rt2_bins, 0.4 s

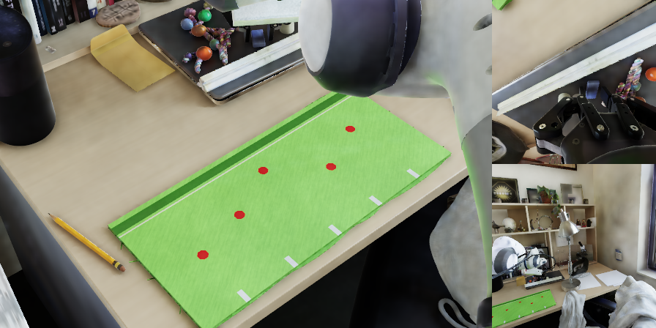R 789 332 35, 29 11 -95, -30 95 2, 34. Camera -151 173 701, 69 13 -71, 18 -98 -1

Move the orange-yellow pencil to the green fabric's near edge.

0 99 137 159 124 132 141 156
